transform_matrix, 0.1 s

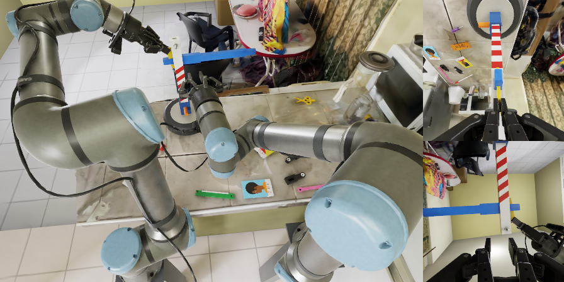R 459 61 412, 97 19 -13, -18 98 6, 32. L 628 160 400, 6 -73 -68, 100 9 0, 6. Camera -155 49 945, 56 -3 -83, -9 -100 -3
right matrix: -0.144 -0.178 0.973 0.459 0.038 0.982 0.185 0.061 -0.989 0.063 -0.134 0.412; gripper: 0.032
left matrix: -0.056 0.996 0.065 0.628 0.677 0.086 -0.731 0.160 -0.733 0.003 -0.680 0.400; gripper: 0.006

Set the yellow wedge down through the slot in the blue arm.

right matrix: -0.144 -0.179 0.973 0.458 0.037 0.982 0.186 0.061 -0.989 0.063 -0.135 0.412
left matrix: -0.059 0.996 0.060 0.627 0.676 0.084 -0.733 0.158 -0.735 -0.002 -0.678 0.398; gripper: 0.003
